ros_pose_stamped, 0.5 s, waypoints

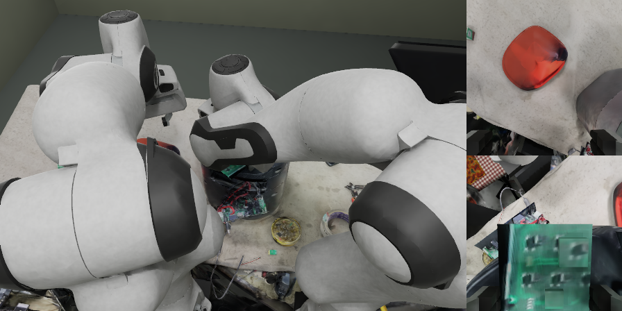R 279 67 253, 7 -5 -100, 60 80 0, 69. L 304 288 303, -1 -1 -100, 44 -90 0, 78. Camera -315 5 971, 64 8 -77, 12 -99 0
right_pose: {position: {x: 0.2795, y: 0.0670, z: 0.2527}, orientation: {x: 0.318, y: 0.947, z: -0.012, w: 0.040}}
right_gripper: {position: 0.0694}
left_pose: {position: {x: 0.3035, y: 0.2879, z: 0.3030}, orientation: {x: 0.974, y: 0.226, z: -0.005, w: 0.004}}
left_gripper: {position: 0.0780}

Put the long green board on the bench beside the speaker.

right_pose: {position: {x: 0.2821, y: 0.0547, z: 0.2819}, orientation: {x: 0.325, y: 0.945, z: -0.014, w: 0.038}}
right_gripper: {position: 0.0650}
left_pose: {position: {x: 0.3037, y: 0.2871, z: 0.3029}, orientation: {x: 0.975, y: 0.221, z: -0.005, w: 0.002}}
